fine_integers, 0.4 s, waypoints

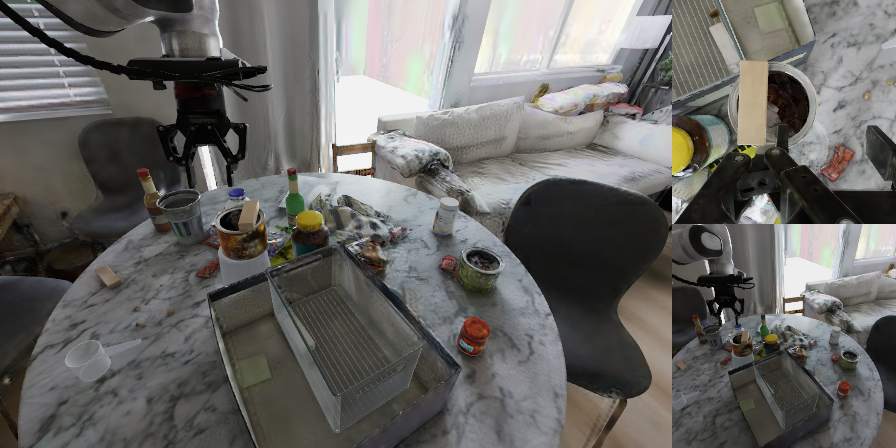R 560 -22 260, -27 -24 -93, -66 75 0, 56. Camera 298 -462 504, 67 46 -58, 57 -82 1
56036,-2233,25980,9919,-26101,1881,5598

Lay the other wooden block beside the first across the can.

47779,10199,16848,15088,-25443,934,5635
